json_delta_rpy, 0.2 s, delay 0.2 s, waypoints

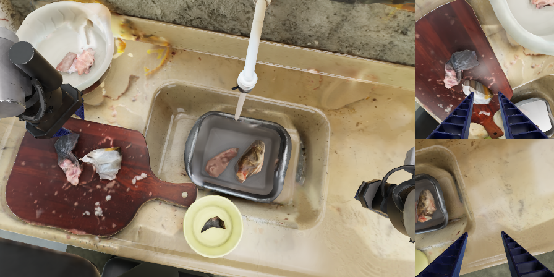R 316 -504 280, 24 -7 -97, -25 -97 1, 57. L 361 158 244, 5 3 -100, 89 -45 3, 41. Camera 198 -178 962, 26 4 -97, 20 -98 1

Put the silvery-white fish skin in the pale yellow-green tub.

{"right": {"position": {"x": -0.3, "y": 0.2, "z": 0.1}, "rotation": {"roll": 0.3, "pitch": 0.5, "yaw": -0.4}}, "left": {"position": {"x": -45.5, "y": -37.7, "z": -2.0}, "rotation": {"roll": -1.8, "pitch": 2.8, "yaw": 17.3}}}
